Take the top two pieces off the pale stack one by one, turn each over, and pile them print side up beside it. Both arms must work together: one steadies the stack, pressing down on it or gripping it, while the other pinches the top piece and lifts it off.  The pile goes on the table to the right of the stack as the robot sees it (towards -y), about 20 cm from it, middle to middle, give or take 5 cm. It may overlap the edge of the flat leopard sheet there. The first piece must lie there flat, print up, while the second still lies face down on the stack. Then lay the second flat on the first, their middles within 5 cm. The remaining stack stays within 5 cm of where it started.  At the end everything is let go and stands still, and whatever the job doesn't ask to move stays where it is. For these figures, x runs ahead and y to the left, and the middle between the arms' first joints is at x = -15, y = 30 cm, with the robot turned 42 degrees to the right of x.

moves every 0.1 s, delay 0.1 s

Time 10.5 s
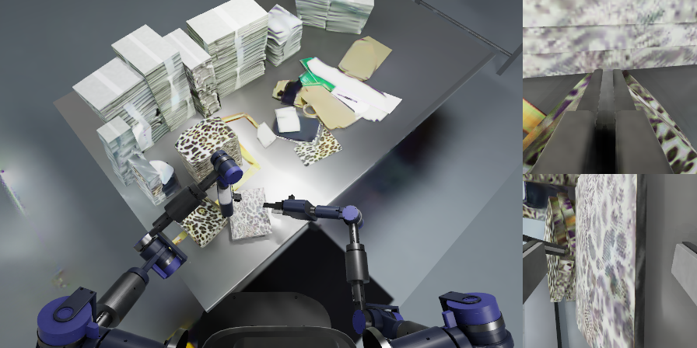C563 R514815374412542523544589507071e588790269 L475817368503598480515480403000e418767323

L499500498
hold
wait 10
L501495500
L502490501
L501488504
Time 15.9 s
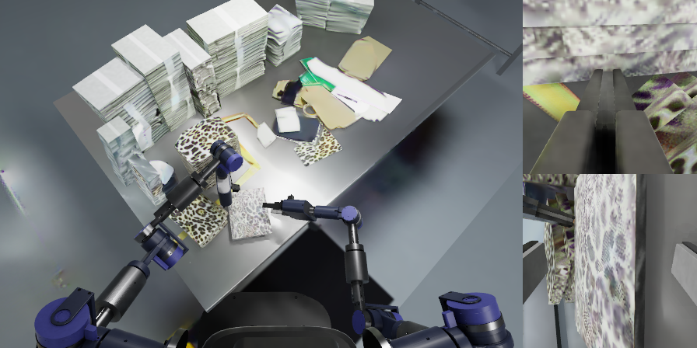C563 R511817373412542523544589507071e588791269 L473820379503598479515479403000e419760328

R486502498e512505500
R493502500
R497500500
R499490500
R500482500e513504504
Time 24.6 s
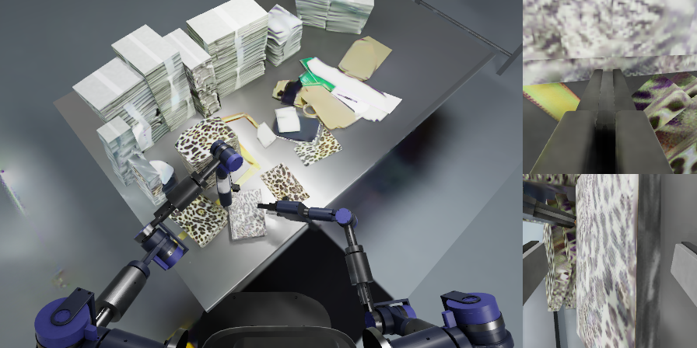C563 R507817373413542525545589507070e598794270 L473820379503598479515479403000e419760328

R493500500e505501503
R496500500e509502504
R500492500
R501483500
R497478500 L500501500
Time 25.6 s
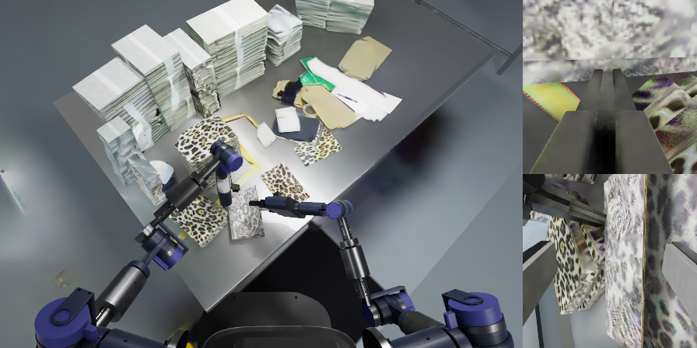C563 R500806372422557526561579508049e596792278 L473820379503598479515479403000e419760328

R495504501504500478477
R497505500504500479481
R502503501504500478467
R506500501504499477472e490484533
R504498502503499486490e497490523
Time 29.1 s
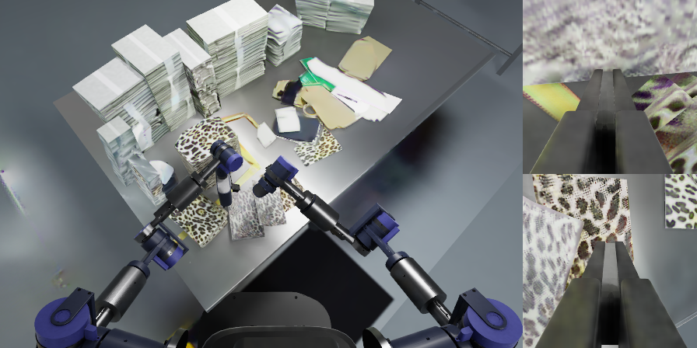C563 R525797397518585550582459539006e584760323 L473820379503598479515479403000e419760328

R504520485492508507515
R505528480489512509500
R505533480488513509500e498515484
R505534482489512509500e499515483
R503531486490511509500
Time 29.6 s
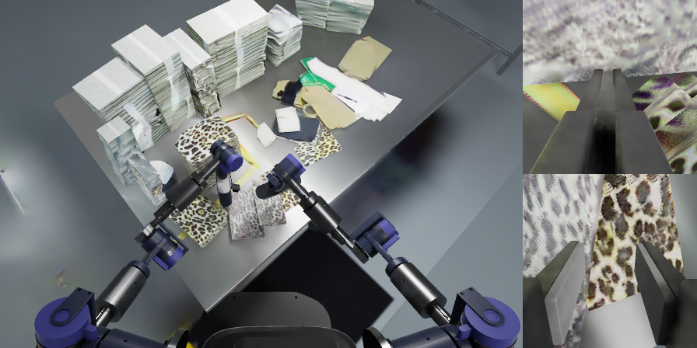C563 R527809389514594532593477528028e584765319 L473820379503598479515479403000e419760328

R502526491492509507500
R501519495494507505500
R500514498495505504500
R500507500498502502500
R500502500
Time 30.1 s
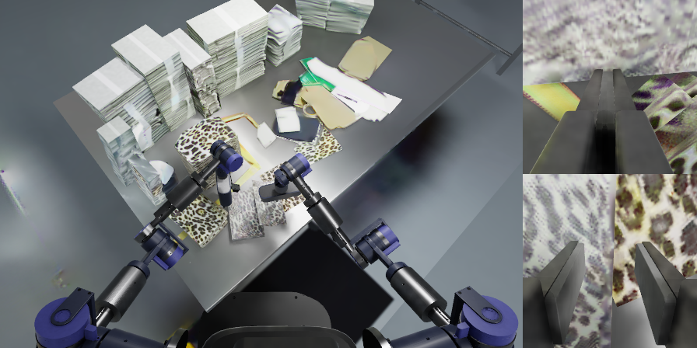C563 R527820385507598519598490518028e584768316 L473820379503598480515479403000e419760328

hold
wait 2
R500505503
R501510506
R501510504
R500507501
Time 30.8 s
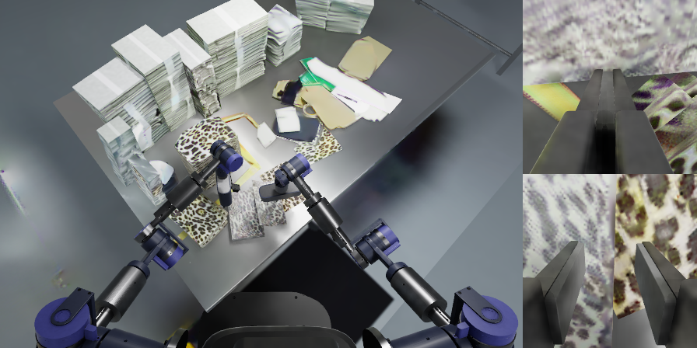C563 R527823387506598519598490517028e585768316 L473820379503598480515479403000e419760328

R500503500500500500472
R500501500500500500472
R500500500500500500489
R500500500500500500491
R500500500500500500491
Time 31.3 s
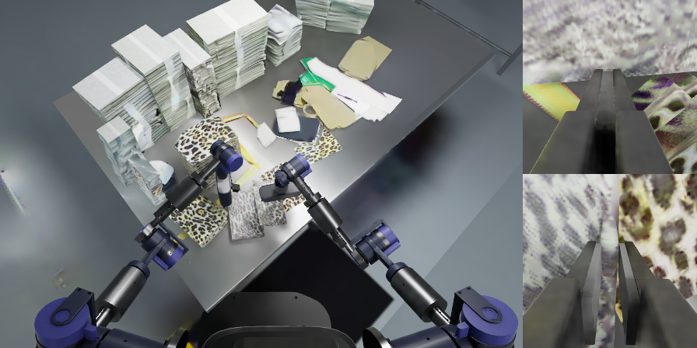C563 R527824387506598519598490518009e585768316 L473820379503598480515479403000e419760328

R500500500500500500491
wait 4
R500500500500499500514
R500500500500499500508
R500502500
R500503500
R500502500500500500482
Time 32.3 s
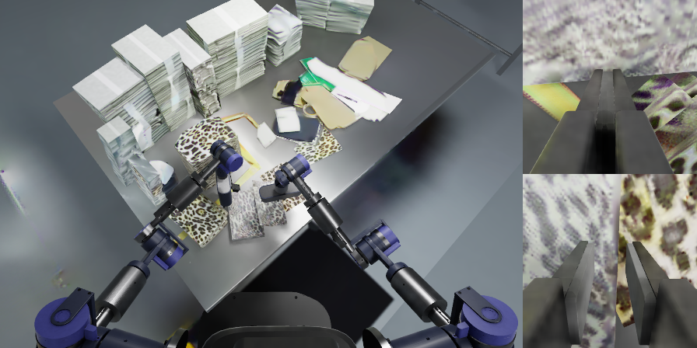C563 R527824387506598519598490518017e585768315 L473820379503598480515479403000e419760328

R500500500500500500483
R500500500500500500490
R500500500500500500490
R500500500500500500490
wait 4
R503495503500498500490
R506490505499497500490
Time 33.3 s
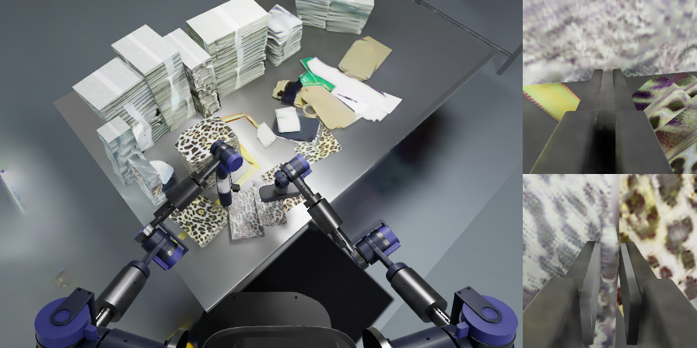C563 R527824387506598519598490519010e586768316 L473820379503598480515479403000e419760328

R513486514499496501490
R519483521500494501490
R524484524500494501490
R524486524500494501491
R515493515500496501490
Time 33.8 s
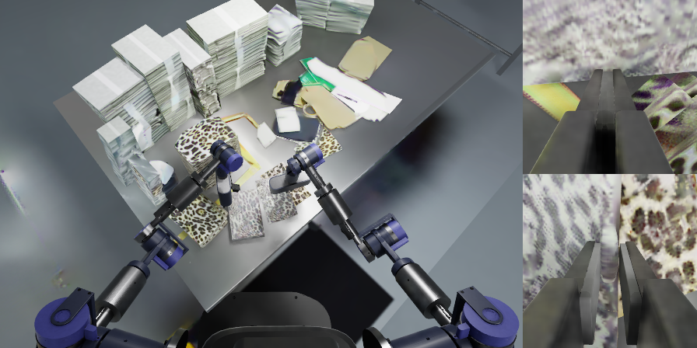C563 R537817397503598519595492530010e591766321 L473820379503598480515479403000e419760328

R504498505
hold
hold
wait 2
R504498503 L500493500
R507497507500499500490 L500486499
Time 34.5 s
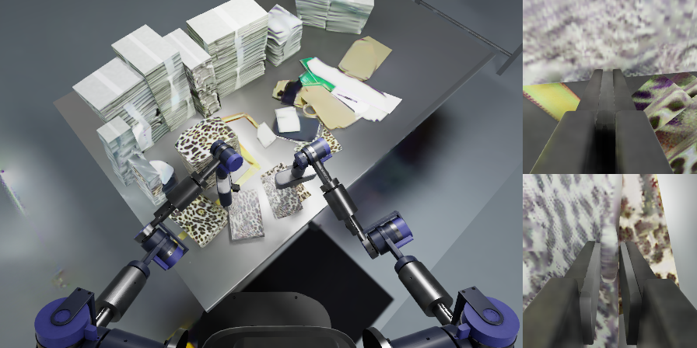C563 R539816398502598519595492531010e594765324 L473820379503598479515479403000e419760329

R511495512500497501491 L501474497
R515492516500496501490 L501464496
R520491520499495501490 L500461493
R523490523499494501490 L500461489
R524488525500494501490e508491510 L498464483500500500540
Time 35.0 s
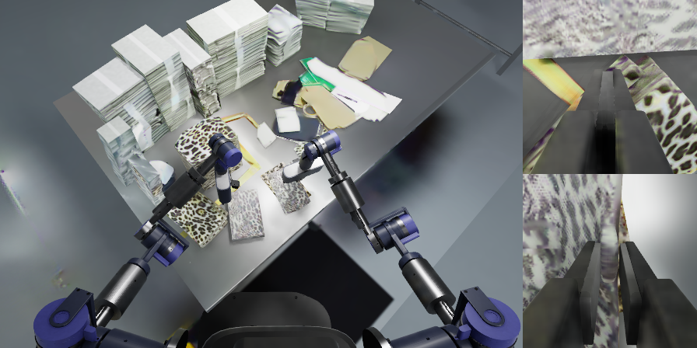C563 R547812407499598517592494540010e599762328 L473803376502598479515479403000e419758330

R524488526500494501490e506490509 L496467479500500500540
R524489525500494501490 L491473474500501500540
R524488525500494501490 L487478471500501500540
R521483524499494502490 L484485472500500500540
R518480522499494502490 L483490475500500499519
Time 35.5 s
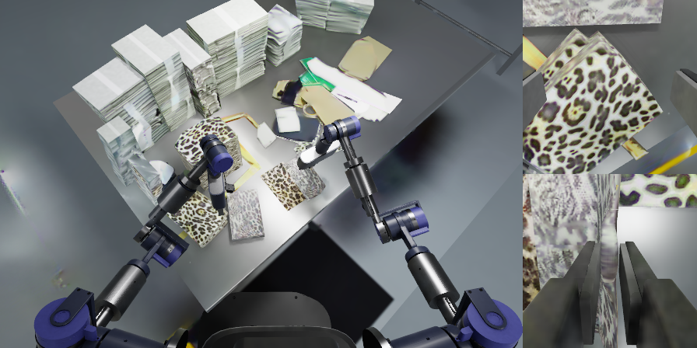C563 R559806419495599516586496551010e602756333 L468788363502598480515480403086e418761328

R503480508502497498490 L486495482
R489482495504499495491 L489497488
R481485489504499493491e477504492 L494499494
R481487488505500492491e474504491 L498500498
R478490487505500493490 Le493496504
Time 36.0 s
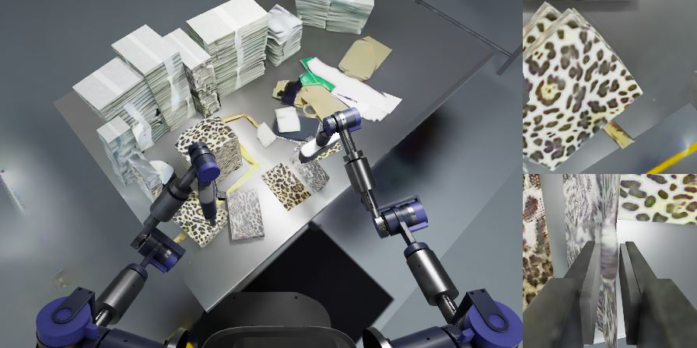C563 R556796419503597523584486552010e599752334 L464787357503598480515480403090e415765326

R481493488505500493491 Le491496505
R481495488505500492491
R480497487505499492491
R480500487504499493491e475505486
R482502488504500494491e475505485
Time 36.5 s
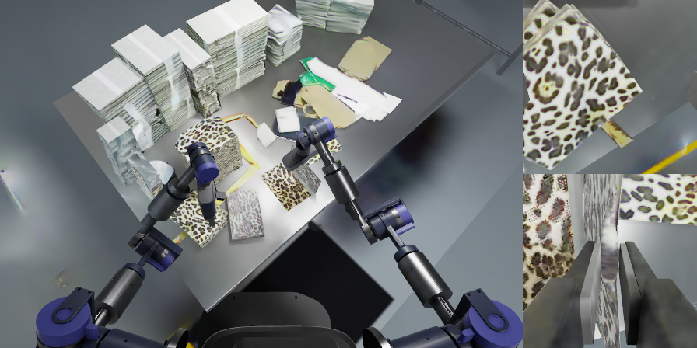C563 R547794414515594530581471551010e590754331 L463787357502598479515479403090e413764326

R482505488504500494491
R483505490504500494491 Le492496504
R485506491503500495491 Le491495505
R487507492503500496491
R489510493
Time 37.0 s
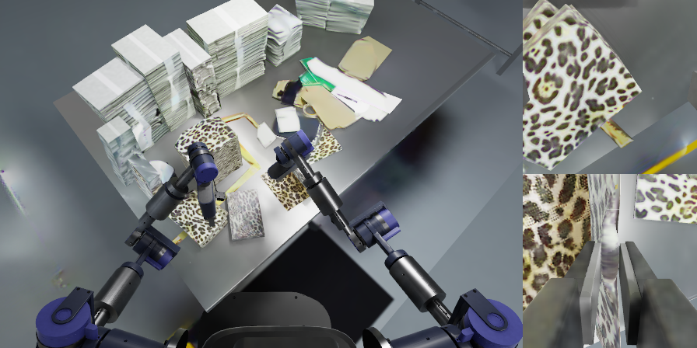C563 R539797408524590536578460548010e580755325 L463787357503598479515479403090e411763327

R491514494
R494517496
R495518497
R493518495e492505491
R491518494 Le494496504
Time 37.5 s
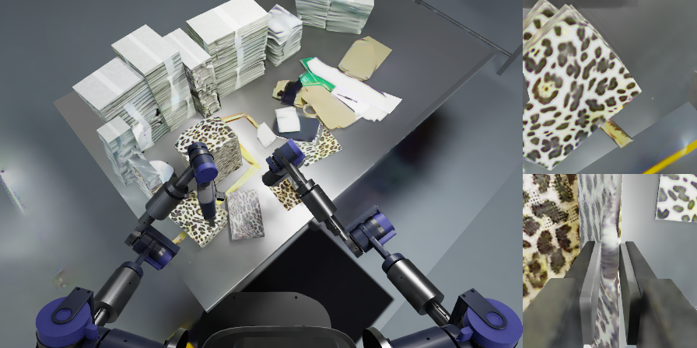C563 R534805405526589537577458548010e577758321 L463787356503598479515479403090e411763328

R487515491 Le493496504
R484510489
R482508489
R481507489
R482508489
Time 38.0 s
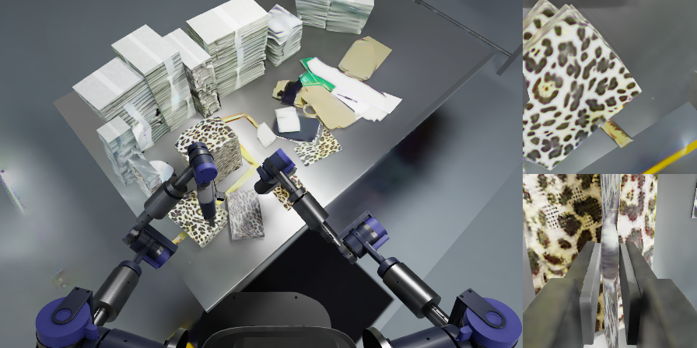C563 R527811401526589537577458548010e573759317 L463787357503598479515479403090e409762328

R483510489
R485513491498500501491
R487516492497500503491
R491518494497500506491 Le495496503
R494519495496500508491 Le495496503
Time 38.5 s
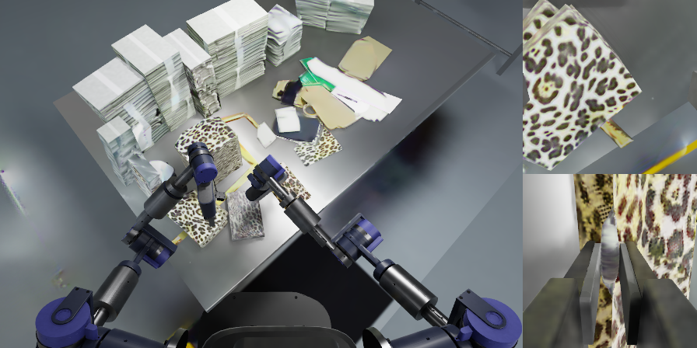C563 R518819395521591534579463550010e569758315 L463787356503598479515479403090e409762328

R497516497495500508491
R499511499495500508491
R500505500497500504526
R501502500499500501526
R500500501500500500514
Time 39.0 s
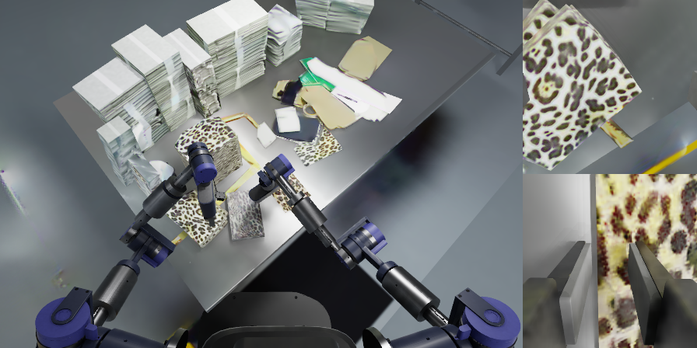C563 R519824395513595528582474551035e572761314 L463787357503598479515479403090e408761329

hold
hold
hold
R498486498
R496472498
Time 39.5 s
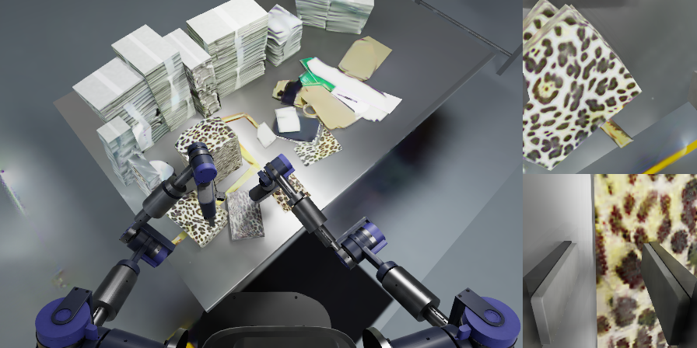C563 R518822395513595528582474551035e573761315 L463787357503598479515479403090e408761329

R507463495499500502540
R519460491497500504540
R527466492497500504538e524510508
R529474493498500504516e525510508
R523482496499501503500
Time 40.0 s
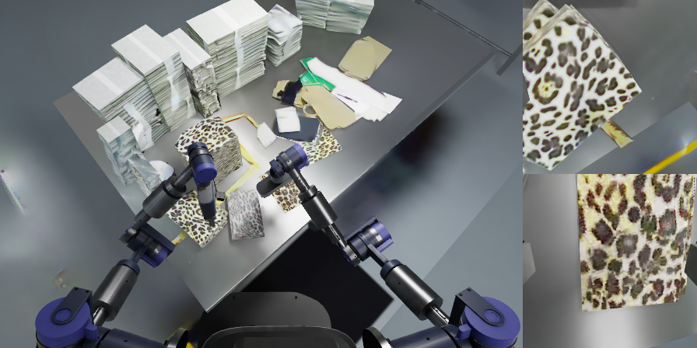C563 R525805391507596525583480553088e577762317 L463787357503598479515479403090e408761329

R517488497499501502500
R509494499
R503499500 Le497497502
Le496497502
hold
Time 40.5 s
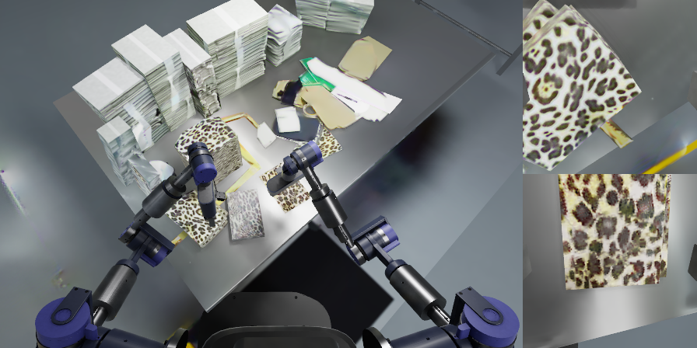C563 R530800390505597525584483552090e582764318 L463787357503598479515479403090e407761329

hold
hold
hold
hold
hold
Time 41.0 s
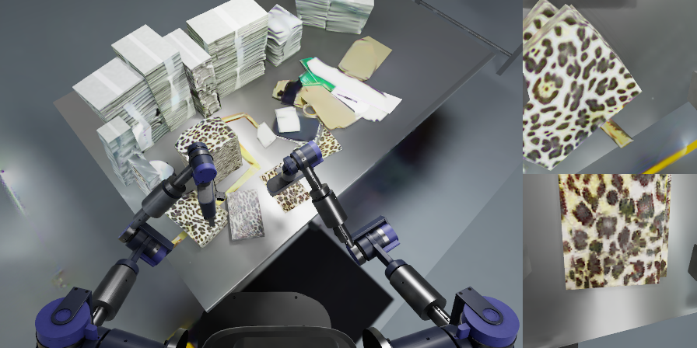C563 R530800390505597525584483552090e582764318 L463787357503598479515479403090e407761329

hold
hold
hold
hold
hold
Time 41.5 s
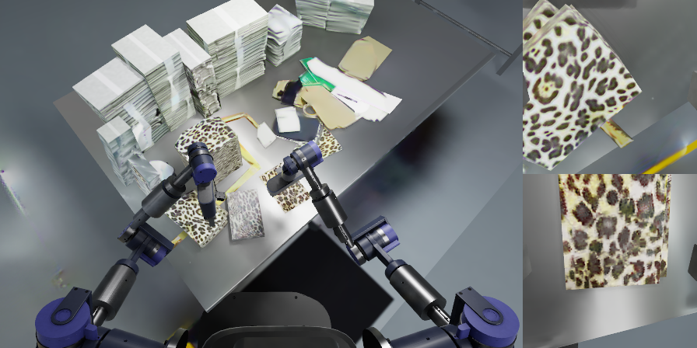C563 R530800390505597525584483552090e582764318 L463787357503598479515479403090e407761330

hold
hold
hold
hold
hold
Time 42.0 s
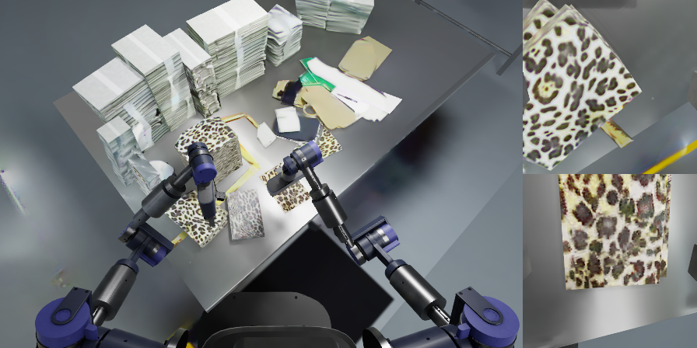C563 R530800390505597525584483552090e582764318 L463787357503598479515479403090e407761330

done
